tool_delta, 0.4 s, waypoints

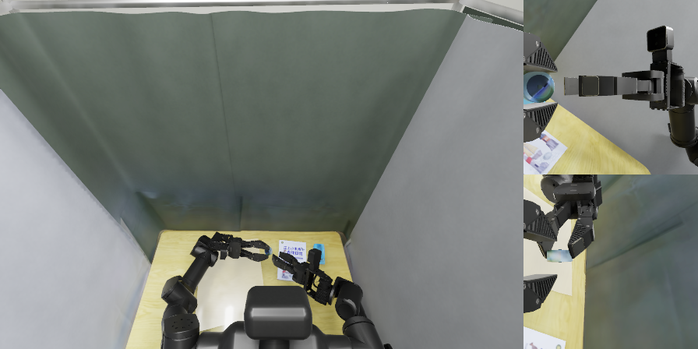R 59 996 444, -65 40 65, 75 47 46, 40. L 9 1011 472, 99 7 -12, -13 79 -60, 36. Camera 1174, -1 72 69, 100 1 0

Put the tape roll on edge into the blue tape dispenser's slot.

R501500500500500500499 L499498499500500500488
